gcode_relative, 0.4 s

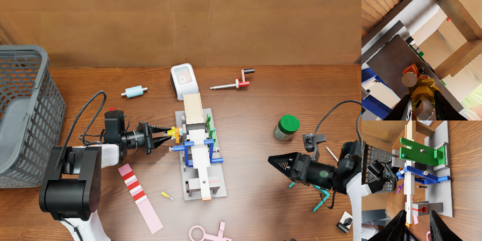R 249 -220 200, 47 75 -46, 3 -54 -84, 26. L 391 83 99, 28 -93 -25, 78 7 62, 24. Camera 20 36 866, 48 0 -88, -2 -100 -1

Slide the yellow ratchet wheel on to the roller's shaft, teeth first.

T1 G91 G1 X0.0 Y0.0 Z0.0 A0.0 B0.0 C0.0 S26.8
T2 G91 G1 X-1.0 Y10.0 Z2.0 A0.3 B0.0 C0.5 S35.3
